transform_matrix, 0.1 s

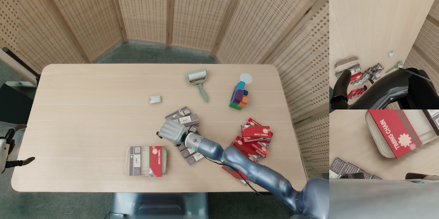R 376 -43 105, -32 13 -94, 47 88 -4, 64, tips -21 87 125, -37 139 138, -41 83 88, -49 72 68, -62 80 53. L 323 440 295, 50 -48 -72, 85 13 51, 99, tips 18 66 136, 29 151 139, 31 77 82, 45 70 68, 61 81 61. Camera 223 -27 897, 36 1 -93, 2 -100 0
right matrix: -0.824 0.465 -0.323 0.376 0.449 0.884 0.128 -0.043 0.346 -0.039 -0.938 0.105; gripper: 0.064; thumb: -0.021 0.087 0.125; index: -0.037 0.139 0.138; middle: -0.041 0.083 0.088; ring: -0.049 0.072 0.068; little: -0.062 0.080 0.053
left matrix: 0.152 0.850 0.504 0.323 0.871 0.126 -0.475 0.440 -0.468 0.511 -0.721 0.295; gripper: 0.099; thumb: 0.018 0.066 0.136; index: 0.029 0.151 0.139; middle: 0.031 0.077 0.082; ring: 0.045 0.070 0.068; little: 0.061 0.081 0.061

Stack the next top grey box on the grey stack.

right matrix: -0.626 0.706 -0.331 0.412 0.667 0.705 0.241 -0.080 0.403 -0.070 -0.912 0.107; gripper: 0.075; thumb: -0.021 0.086 0.126; index: -0.037 0.140 0.138
